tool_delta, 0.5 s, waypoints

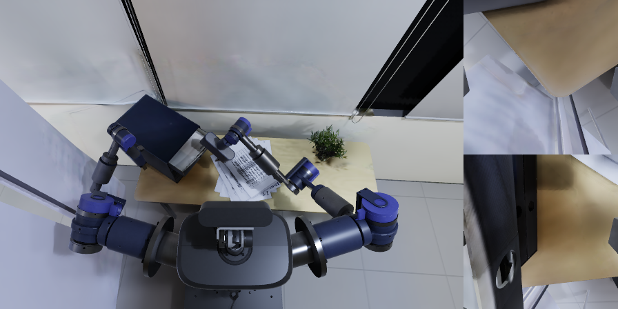R -118 1187 612, -37 90 25, 74 44 -51, 90. L -473 1207 575, -1 100 1, 73 1 -68, 90. Camera 1420, -1 89 45, 100 1 0

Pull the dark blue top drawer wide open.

R500527487497500500500 L500498498500500500500
